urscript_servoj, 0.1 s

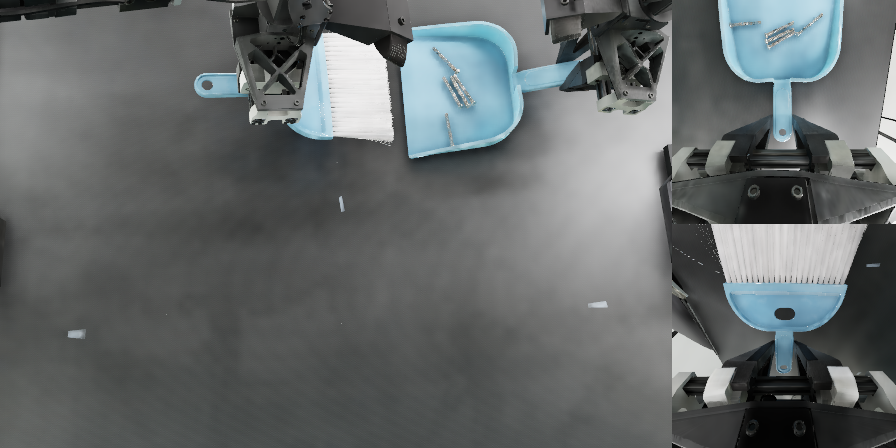R joints 20 27 -6 6 82 13, -154 -75 82, 0 -25 -97, 100 7 -2, 24. L joints -48 -9 54 23 35 -66, -167 257 42, 0 -31 -95, -100 0 0, 24. Camera 170 -9 743, -25 1 -97, 5 100 0
servoj([0.3463, 0.4699, -0.0984, 0.1021, 1.4329, 0.2300]) # right
rq_move(159) # right
servoj([-0.8408, -0.1581, 0.9434, 0.3977, 0.6129, -1.1494]) # left
rq_move(158) # left

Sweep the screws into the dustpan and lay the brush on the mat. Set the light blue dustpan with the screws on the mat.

servoj([0.3508, 0.4184, -0.0523, 0.1082, 1.4225, 0.2326]) # right
rq_move(255) # right
rq_move(255) # left
